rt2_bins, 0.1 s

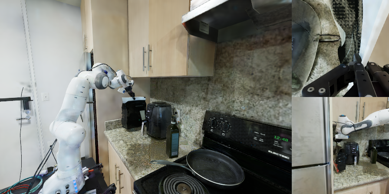R 665 373 350, 50 -2 -86, 11 99 4, 5. Camera -43 -743 558, 61 78 -14, 79 -62 0

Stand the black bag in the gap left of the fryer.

0 134 129 127 128 128 125 254
